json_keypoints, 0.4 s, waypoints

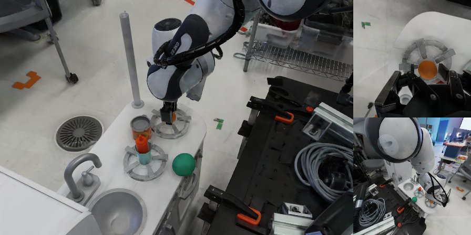R 616 -176 40, -1 -1 -100, -27 96 -1, 60. Camera 275 418 820, 31 -58 -76, -88 -48 0
{"arm": {"points": [616.9, -174.6, 159.6, 626.6, -214.2, 39.9, 605.0, -137.5, 39.3]}}

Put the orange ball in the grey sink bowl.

{"arm": {"points": [617.2, -173.4, 159.6, 620.1, -185.9, 39.5, 613.2, -160.4, 39.6]}}
